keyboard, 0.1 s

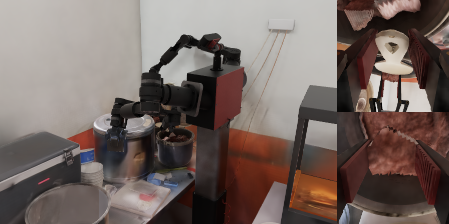R -96 821 2108, 3 100 7, 91 -6 42, 42. L -15 814 1864, -16 69 71, -93 13 -34, 31. Camera 1045, 0 34 94, 100 0 0

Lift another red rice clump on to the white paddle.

R> a1 r5 s5 e1 L> x31
